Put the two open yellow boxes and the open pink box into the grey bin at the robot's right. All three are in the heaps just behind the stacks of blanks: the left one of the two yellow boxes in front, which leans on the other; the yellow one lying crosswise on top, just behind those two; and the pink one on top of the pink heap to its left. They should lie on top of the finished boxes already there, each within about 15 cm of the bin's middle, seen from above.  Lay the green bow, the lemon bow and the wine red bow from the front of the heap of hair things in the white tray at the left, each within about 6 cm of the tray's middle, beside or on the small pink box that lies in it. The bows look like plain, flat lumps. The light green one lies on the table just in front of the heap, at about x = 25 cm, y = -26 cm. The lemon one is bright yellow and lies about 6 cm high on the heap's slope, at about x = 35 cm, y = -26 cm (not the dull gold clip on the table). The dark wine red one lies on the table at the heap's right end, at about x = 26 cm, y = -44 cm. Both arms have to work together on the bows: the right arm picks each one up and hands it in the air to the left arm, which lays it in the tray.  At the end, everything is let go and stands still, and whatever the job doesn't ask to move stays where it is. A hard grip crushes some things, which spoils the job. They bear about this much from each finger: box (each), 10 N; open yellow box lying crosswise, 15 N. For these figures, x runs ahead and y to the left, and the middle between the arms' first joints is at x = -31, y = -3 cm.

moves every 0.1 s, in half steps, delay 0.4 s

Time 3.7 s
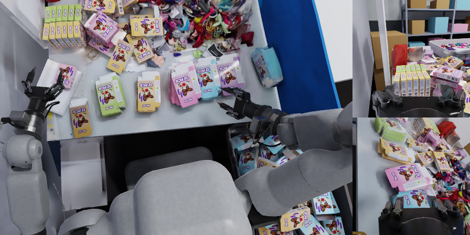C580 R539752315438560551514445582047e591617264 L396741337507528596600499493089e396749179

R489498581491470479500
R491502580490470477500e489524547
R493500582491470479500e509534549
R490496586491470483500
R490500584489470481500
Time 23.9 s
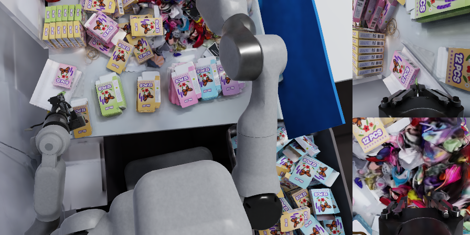C580 R524763393505599513539486591033e546646307 L396775322478571567522570432002e399756189

R500508498e490500499 L500512500e518512497
R500506498e490500499 L500506500e518514499
R502506500
R504506504
R507504511
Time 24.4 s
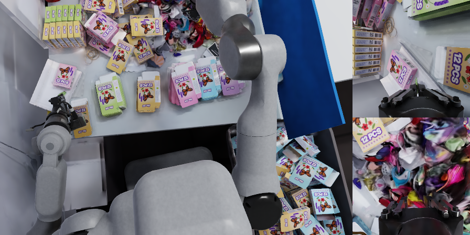C580 R524765393505599513539486591033e546647308 L395778323478571567522571433002e401756188

R505500508
R504500504496500500500
R500500498490498503500
R498502496486498505500
R500500500492500503500
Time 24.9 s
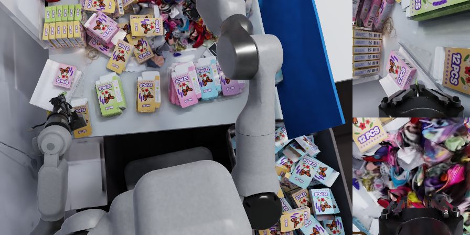C580 R524766394505599513539486591033e545648308 L396778323478571567522571433002e403758188

hold
hold
hold
R502502502494500502500 L500500500500500500516
R502506504488500505500 L502500498500500500516
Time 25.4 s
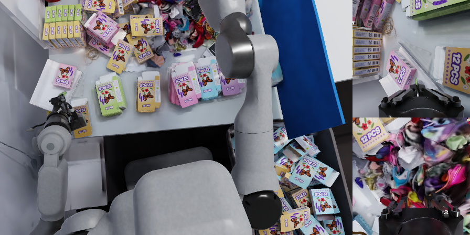C580 R524767393502600505539494592032e544653310 L395778323478571567522571433002e403758188

R503506508494500504494 L502496494500500500512
R503502508500500500494 L505494490
R502500504500500498488 L505488486
R500500502500500500488 L505484482
R500500500500500500488 L505472482
R500500500500500500488 L505462484
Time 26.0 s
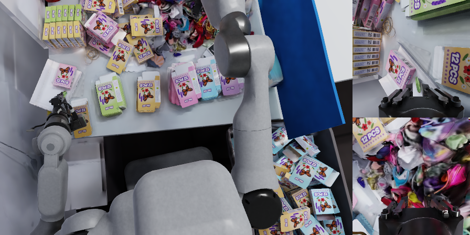C580 R525768394500600500539500592030e544657312 L395778322478571567522570432016e403758188

R500490498500500500494 L505452488
R500482498500500500494 L503450492
R500480500500500500494 L502454498
R498478498500500500504 L500474500
R500478498 L500488502
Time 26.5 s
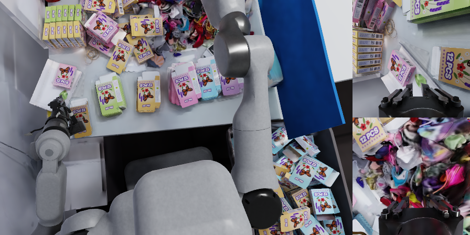C580 R525768394500600500539500592027e544658312 L397774318478571566522570432017e402757186

R500478498 L500496500e488488497
R500484498 Le486488495
R500484498
R500484500
R500484500
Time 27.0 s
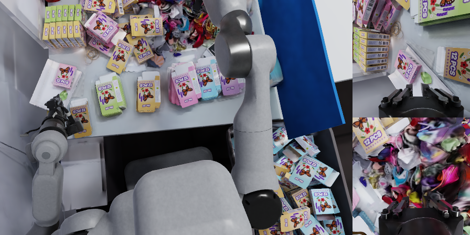C580 R525763394500600500539500592027e544655311 L397766317478571567522570432017e399755188

R500488500
R502492500
R502498498
hold
hold
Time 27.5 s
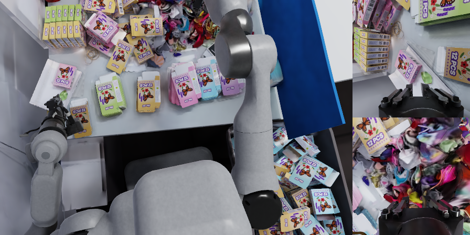C580 R524759394500600500539500592027e544653311 L397766317478571567522570432017e398754188

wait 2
R489494489500492502500 L519490509504510500500
R477488480500484506500 L539478517506520500500
R462484471499478510500 L551470519508524503500
R458486465499476512500 L555464524510526503500e478480499
R454490463499476512500 L558464526512530503500e470474500
R454492463499476510500 L554466526510530505500
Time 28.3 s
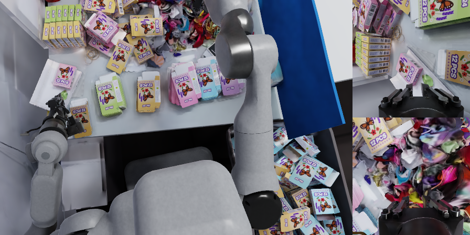C580 R523757393499600500535500594027e544651310 L400765318482570569518571432017e397753188

R452492463499476510500e529482492 L557470524510528503514
R452492463501476510500e537486492 L558466528512530503514
R449490460501478512500 L558468526510530503509e481488519
R449490458499476512500 L556468526510530503500e478486523
R453492461499476510500 L556470526510530503500
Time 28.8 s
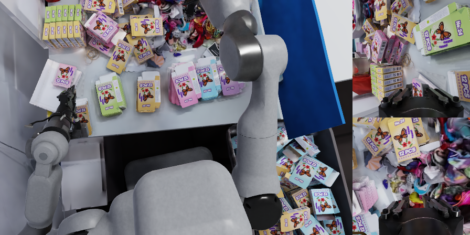C580 R512754385490599499514503599027e546644306 L415757324499564577500577436019e393750188

R456492463501476510500e528496498 L556472528510530501500
R454490463501476510500e534498498 L558474528512530501500
R451490461501476512500 L558476528512528501500
R449490460501474512500 L560478526510530501500
R453490461501472512500 L560476528510530501500e487494543
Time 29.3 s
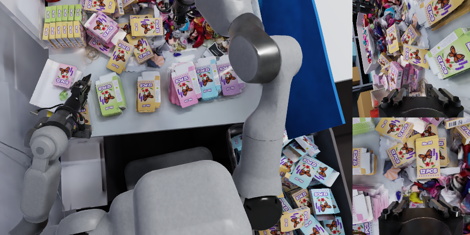C580 R501752376481598497493502600027e551641304 L431749330521556580482583447029e390748194

R456490463503472514500 L560476530512530501500e489494547
R458490463503472514500e526506502 L562480528512532503500
R462492463503472512500e528512506 L560484528512530501500
R460494463503470514500 L562482530512530499500
R475498478501482508500 L537490521506518500500
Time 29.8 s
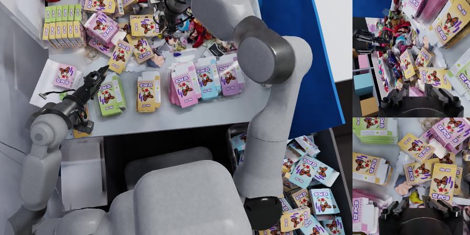C580 R489749366472596493469498595027e556640303 L447743336542548577469587462029e388748203

R483498485500486506500 L529494522504512500500
R481496485501482508500 L536498524506516500500
R483496485501484508500 L538500525506514500500
R491498491502492504500e516512505 L521498517502508500500e494490524
R493500491502492504500e516514507 L515502515e491488517
